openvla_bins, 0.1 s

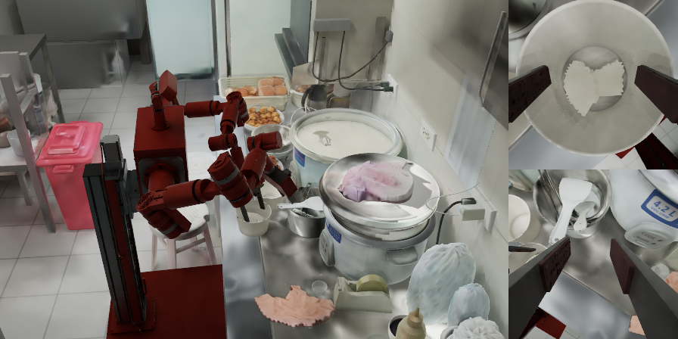R 116 93 1720, 40 56 73, 58 46 -67, 42. L 1 164 1910, 26 89 37, -62 45 -64, 88. Camera 1293, 0 -83 -56

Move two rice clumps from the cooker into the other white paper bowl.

128 128 128 128 128 128 112 128 128 127 128 128 128 238
